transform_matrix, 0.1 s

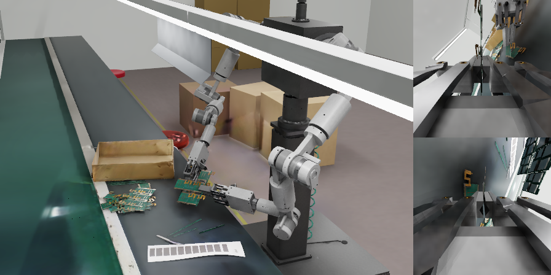R 409 -24 48, 57 57 -59, 42 42 81, 2. L 385 133 110, 63 -77 0, -40 -33 -86, 2. Camera 934 1677 917, -32 -88 -34, -94 34 0
right matrix: -0.710 0.417 0.567 0.409 0.704 0.421 0.571 -0.024 -0.001 0.805 -0.593 0.048; gripper: 0.002
left matrix: -0.664 -0.396 0.634 0.385 -0.542 -0.329 -0.773 0.133 0.515 -0.857 0.004 0.110; gripper: 0.002

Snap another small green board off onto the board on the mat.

right matrix: -0.712 0.409 0.571 0.409 0.702 0.423 0.573 -0.024 -0.007 0.809 -0.588 0.045; gripper: 0.000
left matrix: -0.667 -0.395 0.631 0.385 -0.538 -0.330 -0.776 0.131 0.515 -0.857 0.008 0.112; gripper: 0.000
